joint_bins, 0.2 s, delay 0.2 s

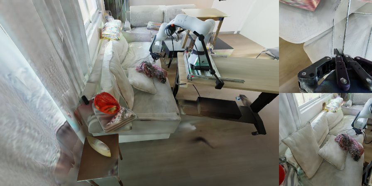R joints -27 86 -15 -77 58 167 29, 444 -460 83, 11 -12 -99, 92 -37 15, 5. Camera 385 1268 1098, 12 -70 -71, -99 -17 0

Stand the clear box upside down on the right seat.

132 106 127 104 129 129 124 0
